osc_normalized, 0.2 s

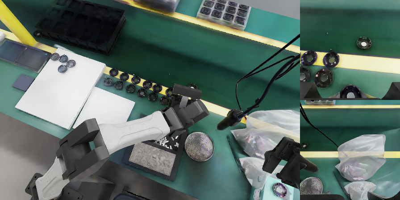R 340 -303 227, 74 1 -67, 1 -100 0, 73. L 451 -1 30, 73 11 -67, 12 -99 -4, 39. Camera 151 -3 762, 38 16 -91, 38 -93 0

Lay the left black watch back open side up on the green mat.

[0.000, 0.000, 0.000, 0.000, 0.000, 0.000, -0.99, 0.000, 0.000, 0.000, 0.000, 0.000, 0.000, 0.22]
